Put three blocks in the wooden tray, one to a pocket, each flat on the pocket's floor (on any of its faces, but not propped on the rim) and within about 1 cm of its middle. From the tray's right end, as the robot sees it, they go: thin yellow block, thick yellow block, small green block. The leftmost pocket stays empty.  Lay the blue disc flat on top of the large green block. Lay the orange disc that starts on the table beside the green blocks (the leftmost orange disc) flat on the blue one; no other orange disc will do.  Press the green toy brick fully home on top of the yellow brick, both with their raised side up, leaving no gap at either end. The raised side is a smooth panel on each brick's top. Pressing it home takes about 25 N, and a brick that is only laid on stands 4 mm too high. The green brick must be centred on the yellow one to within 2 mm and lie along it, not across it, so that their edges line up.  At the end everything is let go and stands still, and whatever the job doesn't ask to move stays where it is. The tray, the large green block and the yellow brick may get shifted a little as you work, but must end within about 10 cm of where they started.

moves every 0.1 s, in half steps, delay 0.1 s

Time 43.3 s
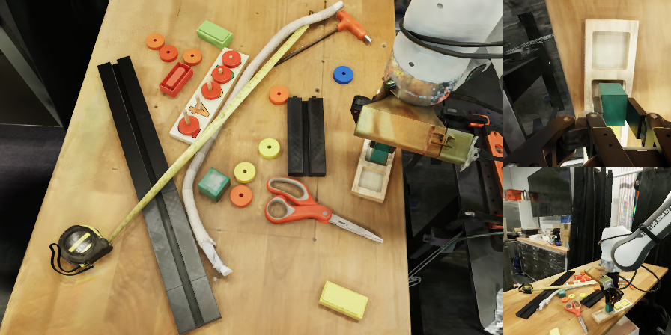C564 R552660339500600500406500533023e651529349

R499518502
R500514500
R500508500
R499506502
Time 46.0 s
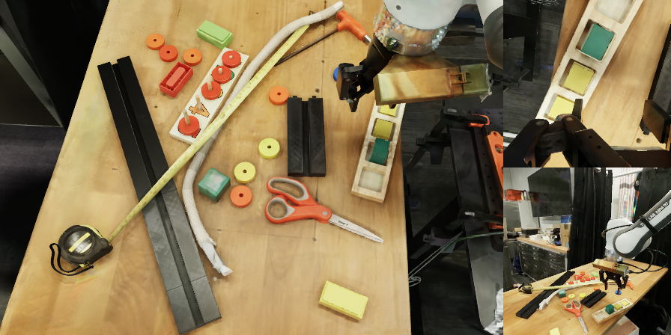C564 R547652357497600501403497478056e653529352

R497494577498410493500
R495498575499408492500
R492500576499408492500
R491504574501408493500
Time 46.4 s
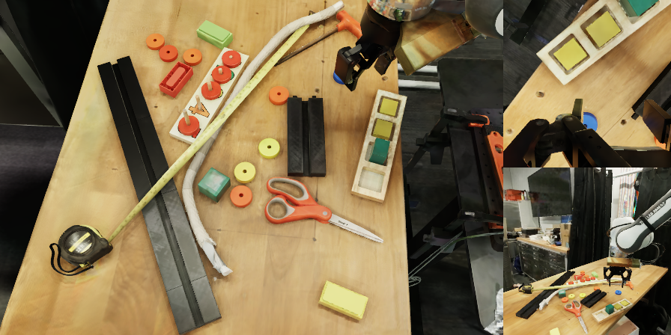C564 R545651369497600501422498438056e652529354

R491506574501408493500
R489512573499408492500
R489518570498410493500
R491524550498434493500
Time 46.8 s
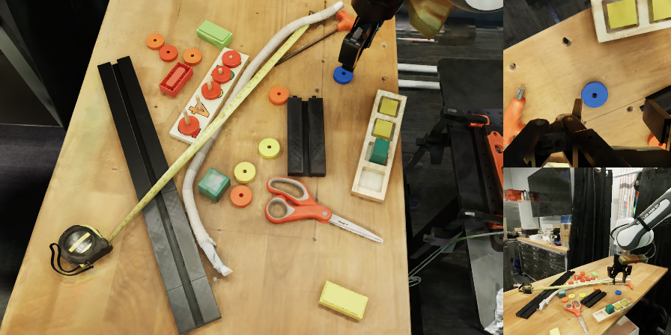C564 R544652381498600501456500410056e647530356

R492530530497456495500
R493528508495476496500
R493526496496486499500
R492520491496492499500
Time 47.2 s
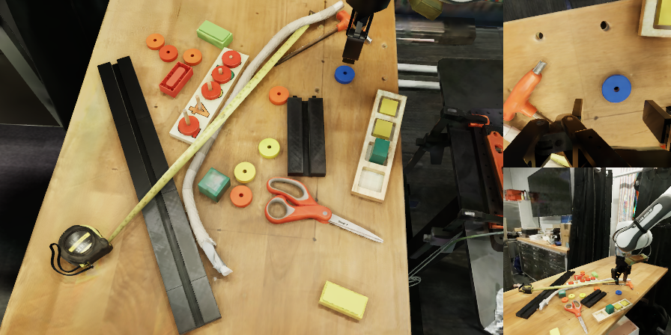C564 R544656386500600502471502404056e643530357

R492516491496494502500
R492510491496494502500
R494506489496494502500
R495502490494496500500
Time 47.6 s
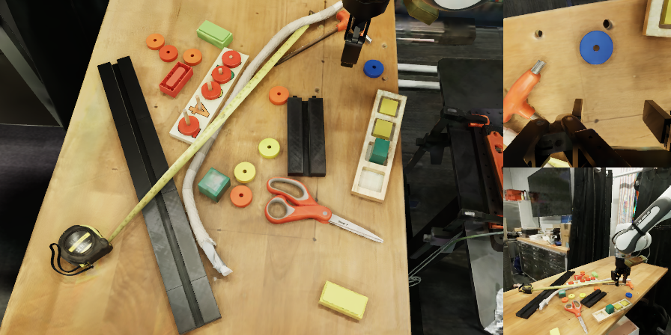C564 R543658386501600502472502404056e641531357

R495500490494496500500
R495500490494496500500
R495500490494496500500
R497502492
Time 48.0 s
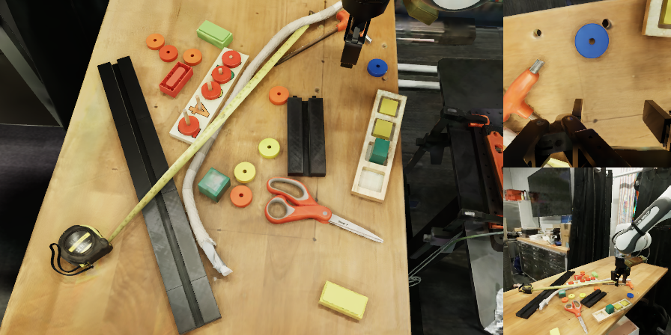C564 R543658386500600501473501404056e640531357

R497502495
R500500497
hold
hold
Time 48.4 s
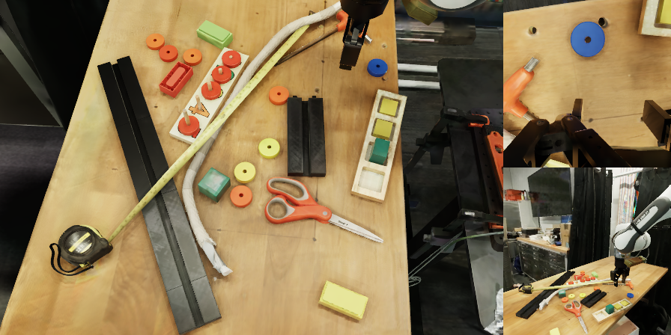C564 R542658385500600500474500403056e640531357

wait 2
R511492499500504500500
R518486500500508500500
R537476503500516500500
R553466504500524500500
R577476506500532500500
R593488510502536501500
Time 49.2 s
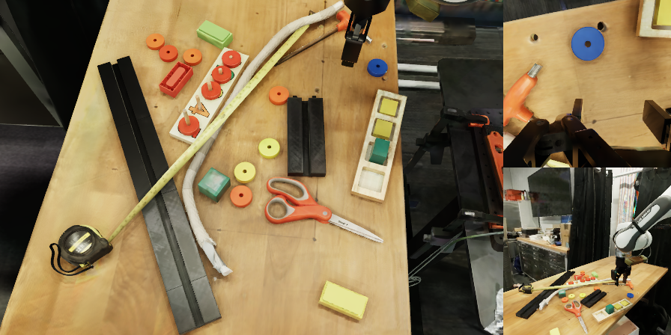C564 R545656386500600499466499406056e644530357

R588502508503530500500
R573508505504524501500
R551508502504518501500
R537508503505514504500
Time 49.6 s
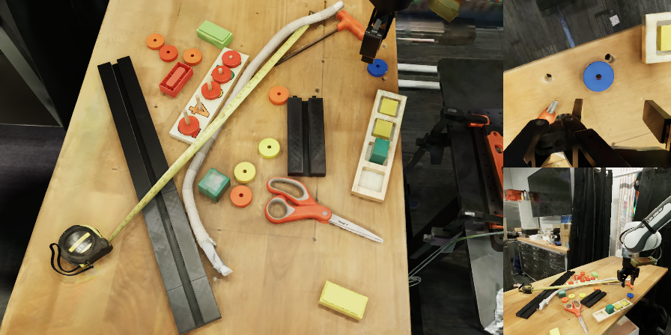C564 R555657387502600498455499411056e651530358

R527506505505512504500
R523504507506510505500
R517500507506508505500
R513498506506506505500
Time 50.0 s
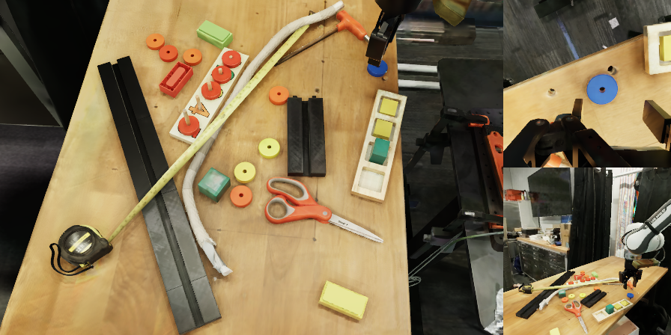C564 R557659386502600497452498412056e652530358

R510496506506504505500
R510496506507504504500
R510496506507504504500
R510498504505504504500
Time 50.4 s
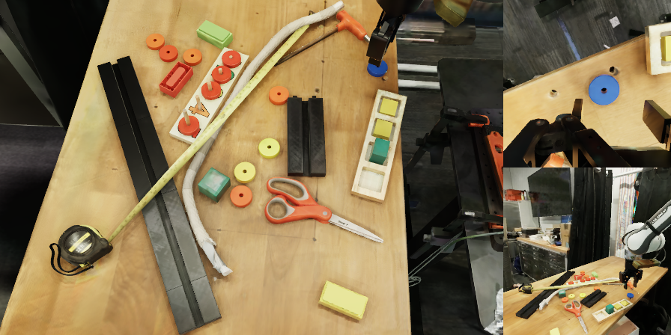C564 R558658387501600499451499413056e653530358

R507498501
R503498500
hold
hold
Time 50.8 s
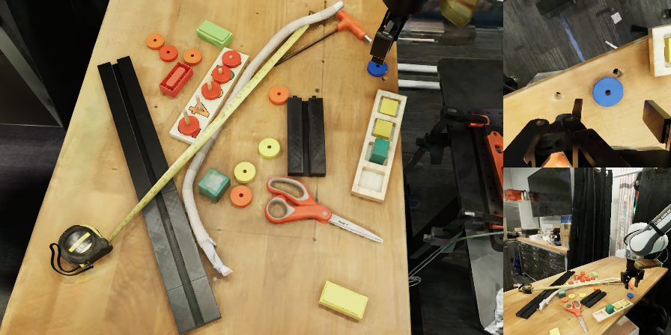C564 R559658387500600500450499414056e655530357

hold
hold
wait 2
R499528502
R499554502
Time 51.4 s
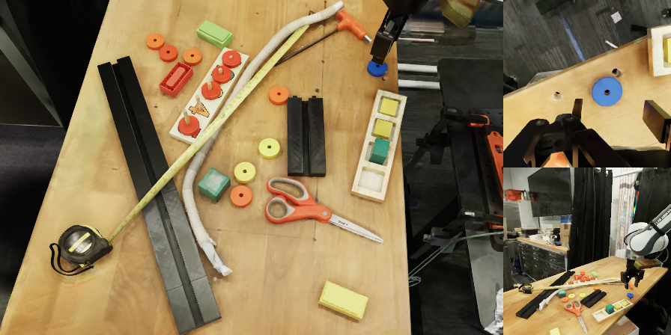C564 R559658387499600500450499414056e654530357

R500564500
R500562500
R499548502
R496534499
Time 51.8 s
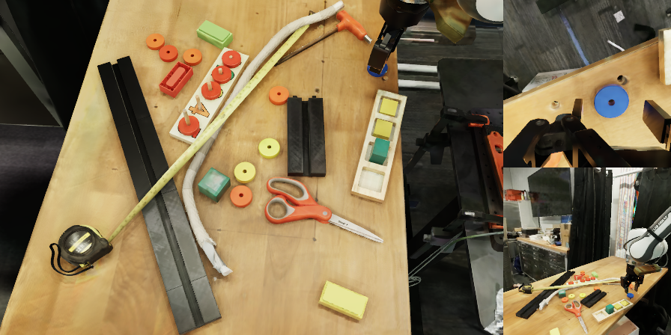C564 R559666387500600501450501413056e650530358

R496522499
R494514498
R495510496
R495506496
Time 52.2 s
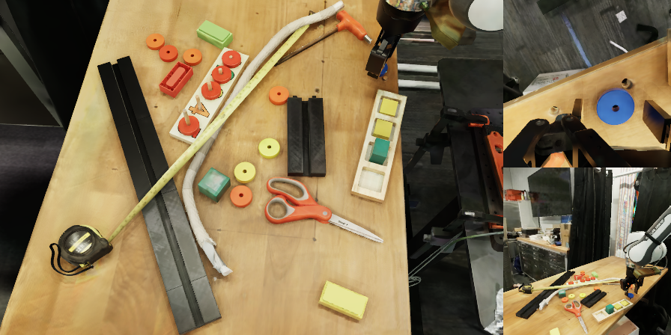C564 R559668388500600502450501414056e647530358

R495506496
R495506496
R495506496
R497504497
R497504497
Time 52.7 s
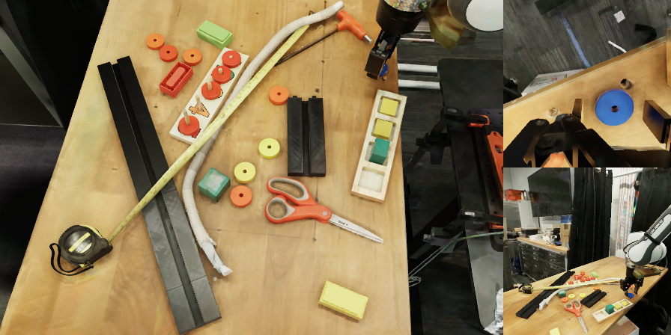C564 R559669387500600500449500414056e646530358

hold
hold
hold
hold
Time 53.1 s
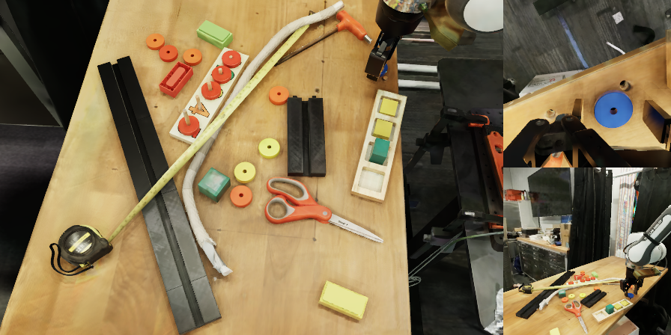C564 R559669387500600500450500413056e646530358

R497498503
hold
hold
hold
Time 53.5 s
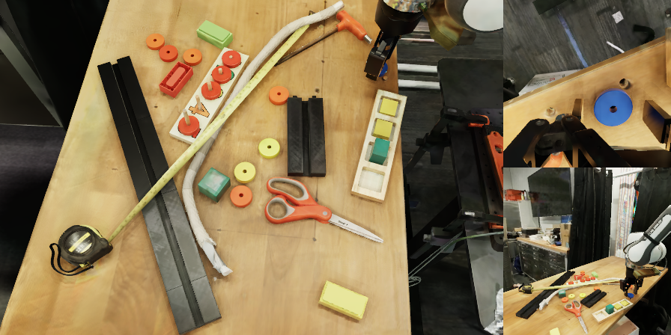C564 R558669387500600500450500414056e646530358

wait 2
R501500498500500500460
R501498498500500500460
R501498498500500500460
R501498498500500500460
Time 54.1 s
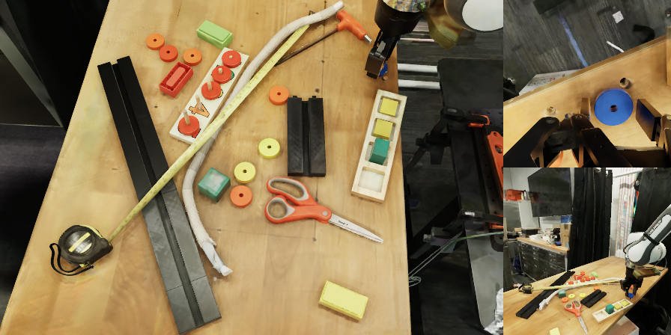C564 R558669387500600500450500414036e646530358

R501498498500500500464
R501500498500500500464
R501500498500500500464
hold
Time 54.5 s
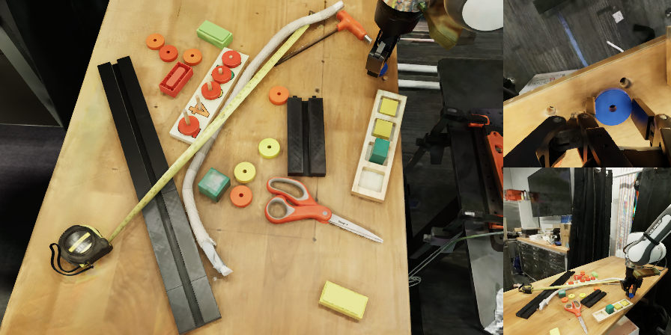C564 R558669387499600500450499414036e647530358

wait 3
R501488498
R503476500
R501452498
R503428497
R482410481501496498490
R465400467501492498490
R429416438504490498490
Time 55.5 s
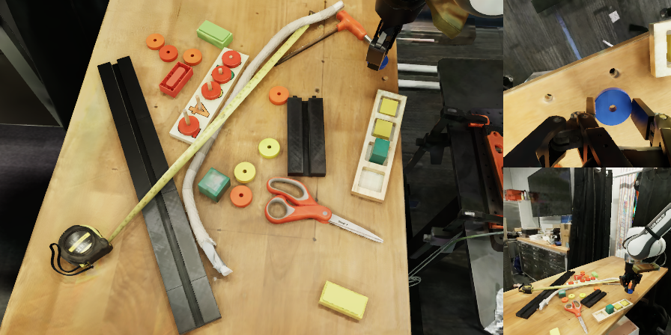C564 R555659385499600499452498412036e650530357

R399436414503490497490
R378464396504490495490
R364488388502490494490
R357506390501490493490
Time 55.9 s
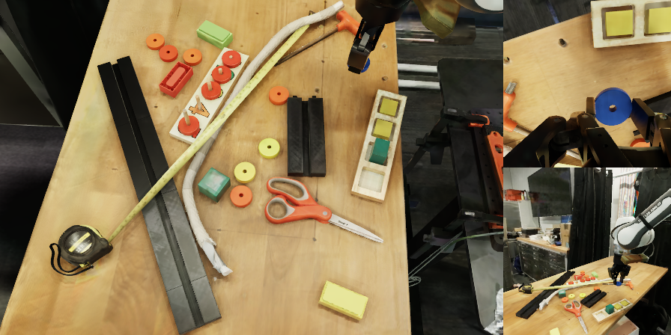C564 R540649370496600500460498409036e647530355

R351514394501492490490
R349516397501492490490
R347514395502492491490
R346514394501492493490
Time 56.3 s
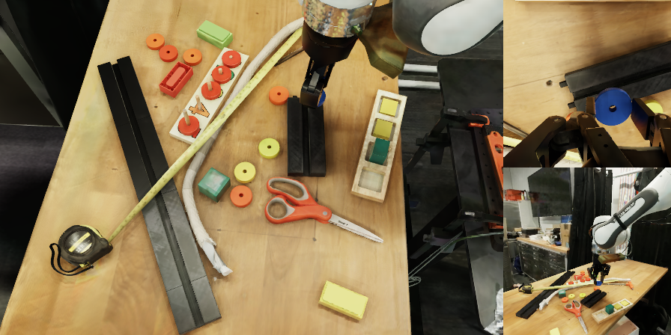C564 R519650353497600499466498406036e629533351

R347512392501492493490
R348516394501492493490
R348518394501492493490
R371524414501494493490
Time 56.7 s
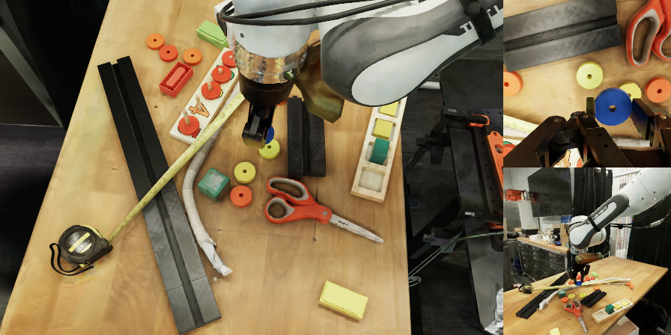C564 R498650336497600499474499404036e612541345

R395528432501498493490
R428532458502502494490
R450532475501504496490
R472530489501506496490
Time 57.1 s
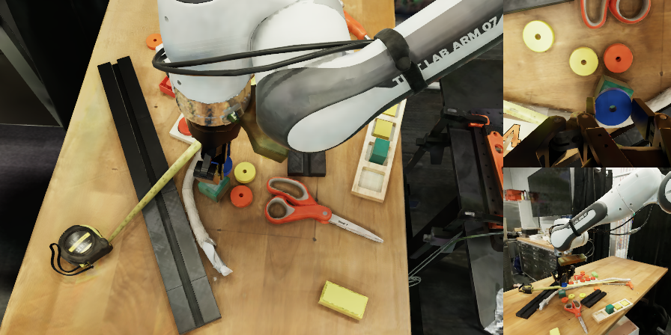C564 R485653327498600500477499403036e601549342

R487526497500506494490
R496522499500506494490
R500518500500506494490
R502514501501506496490
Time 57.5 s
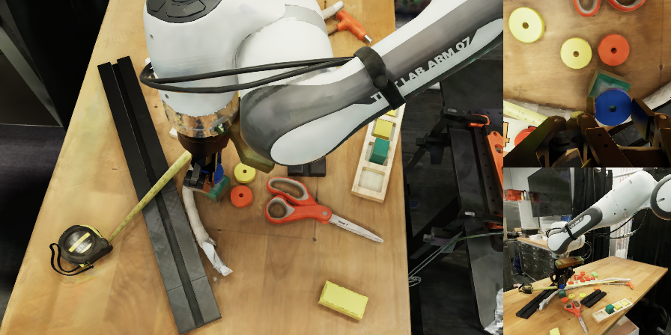C564 R483656326498600500477499403036e598552341

R502510501501506496490
R502508501501506496490
R502508501501506496490
R502508501501506496490
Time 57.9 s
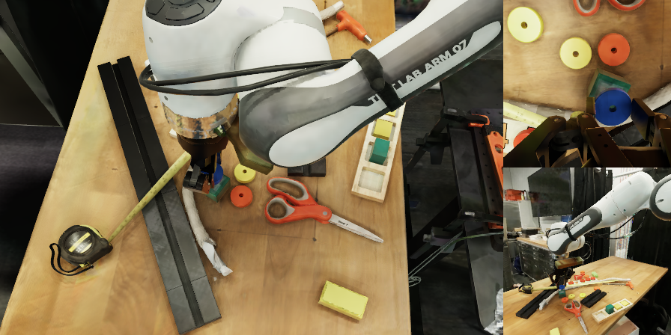C564 R483656326498600500476500403036e597552341

R502508501
R502506501
hold
hold
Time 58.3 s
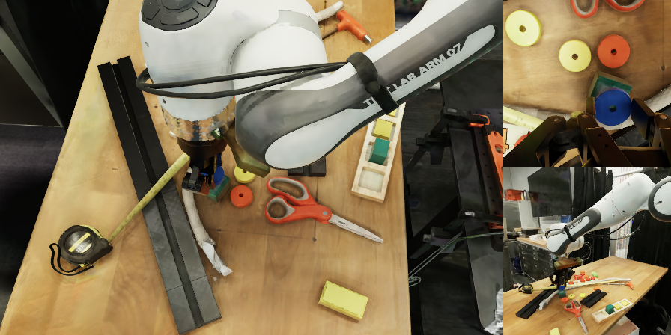C564 R483658326500600500474500404036e597553341

hold
hold
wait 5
R502506501
R502512501
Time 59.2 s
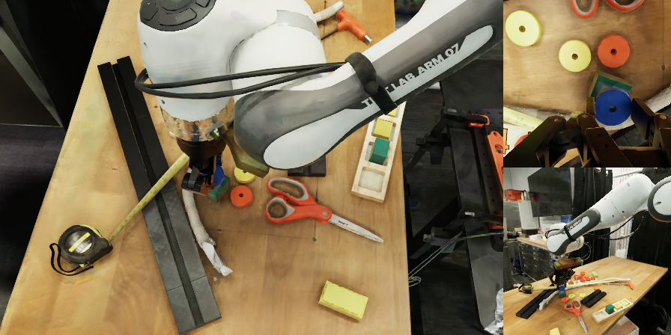C564 R483658326500600500474500404036e596553341

R500518500
R500522500
R500526500
R498526499
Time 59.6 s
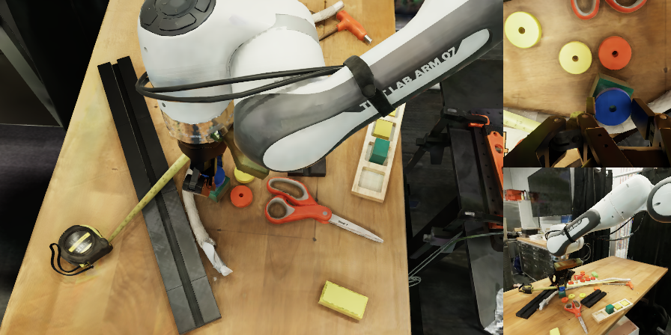C564 R484660326501600500474501403036e596554341

R496518499
R496512499
R493508499
R493506499
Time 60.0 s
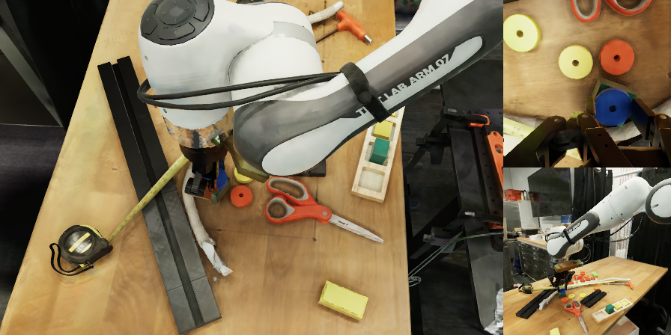C564 R484661326502600501474501403036e595554340

R493506499
R493506499
R494506500
R497506500
hold
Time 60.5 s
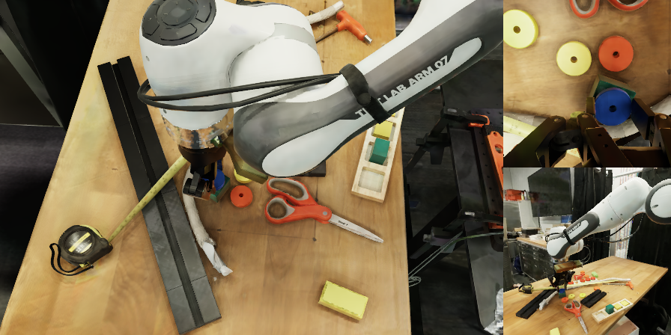C564 R483662326500600500474501403036e595554340

hold
hold
hold
hold
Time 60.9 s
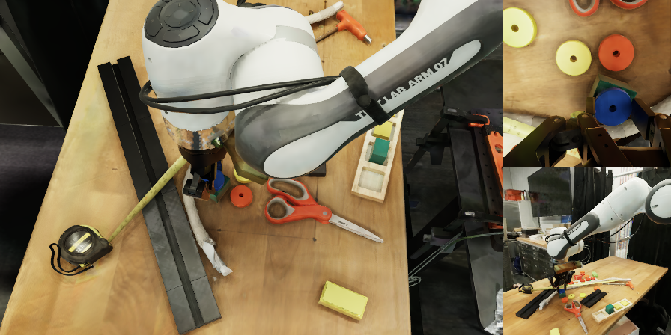C564 R483662326500600500474500403036e595555340

R503498500500500500519
R503498500500500500519
R503496500500500500519
R503496500500500500513
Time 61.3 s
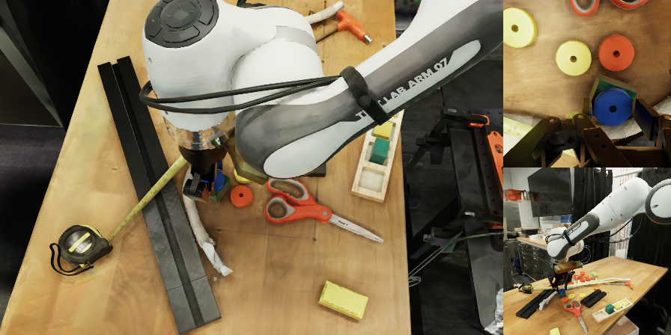C564 R483662326500600500474500403050e595554340

R502482501
R502470501
R506448500500506500500
R511432496498512499500
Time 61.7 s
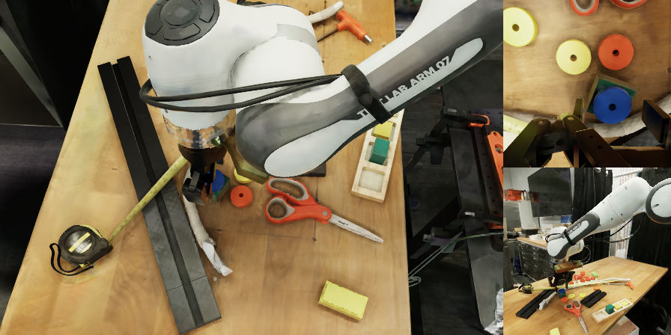C564 R482660326499600500473500404055e596553341

R532438491500536497495
R550452485500558494495
R568480480500574494500
R577502479500580494500
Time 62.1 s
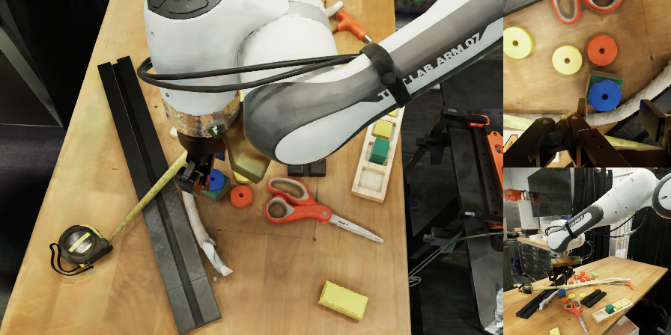C564 R485653324498600500451499413050e600550340

R565516483500572494500
R549524490500562497500
R530522497498542499500
R516518500499526502500
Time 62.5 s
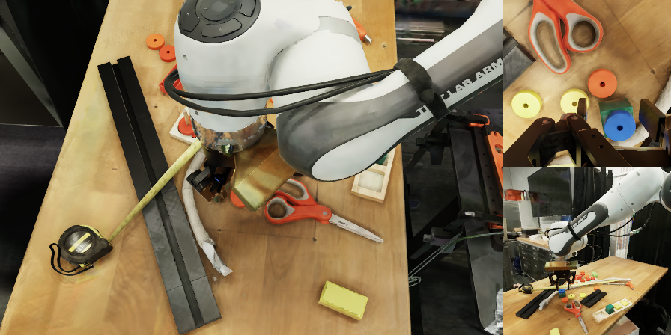C564 R493657322500600501425501434050e604547339

R507512501499514502500
R504506498497508500500
R503500497
R501496496
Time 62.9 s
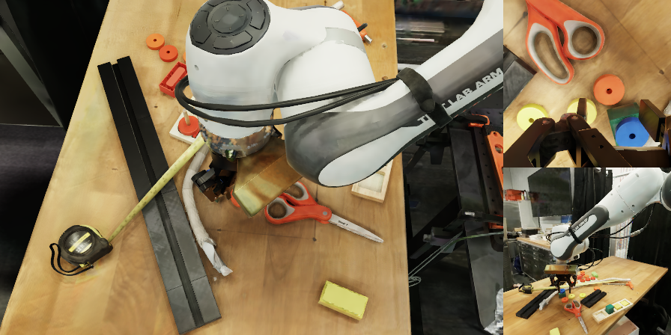C564 R494659322500600501422501438050e604547339

R500496494
R500496494
R500496494
R500496497
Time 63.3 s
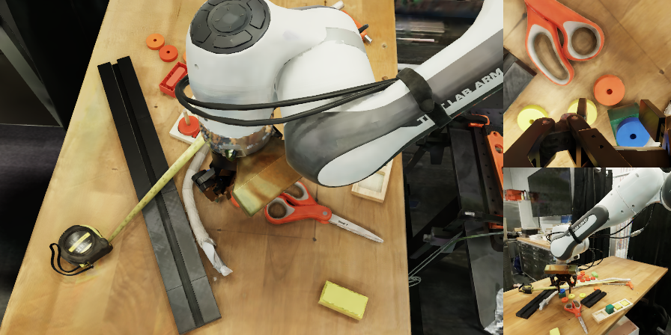C564 R494659322500600501421500439050e604547338

R500496497
hold
hold
hold
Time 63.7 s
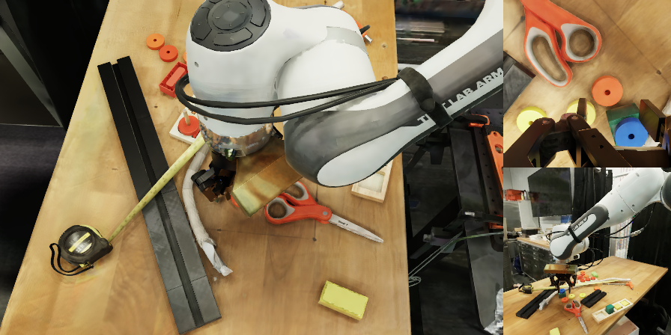C564 R494658322500600500421500439050e604547338

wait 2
R502520501500496500500
R503538500500492500500
R501546498500492500500
R498550496
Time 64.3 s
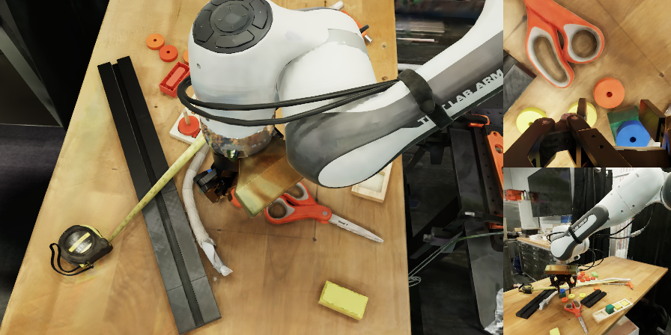C564 R495661322500600500423500437050e604547338

R495542496
R494534495
R492526493
R492520493
